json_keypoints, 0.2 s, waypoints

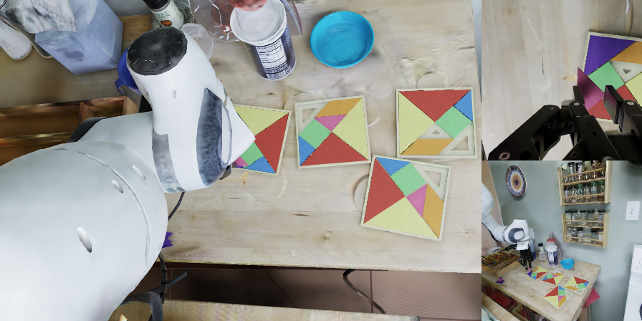R 389 12 82, -3 1 -100, 100 -4 -3, 28. Camera 144 -205 856, 28 24 -93, 7 -97 -23
{"arm": {"points": [392.5, 10.7, 202.2, 365.1, 12.4, 82.9, 413.2, 10.7, 81.5]}}

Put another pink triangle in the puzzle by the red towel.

{"arm": {"points": [403.4, -47.4, 192.2, 384.3, -46.7, 72.2, 422.5, -48.4, 72.2]}}
